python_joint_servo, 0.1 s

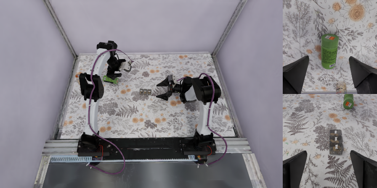R joints 8 124 43 78 -77 -3, 349 -86 78, 8 100 -1, 100 -8 0, 86. L joints -12 136 134 -84 16 90, 463 201 120, 2 -28 -96, -98 20 -7, 80. Camera -196 25 966, 51 0 -86, -1 -100 -1
right.servo_j([0.144, 2.165, 0.750, 1.355, -1.341, -0.055])
right.gripper.move(0.086)
left.servo_j([-0.205, 2.377, 2.333, -1.462, 0.280, 1.573])
left.gripper.move(0.080)

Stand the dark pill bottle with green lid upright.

right.gripper.move(0.087)
left.servo_j([-0.217, 2.456, 2.364, -1.482, 0.070, 1.589])
left.gripper.move(0.081)
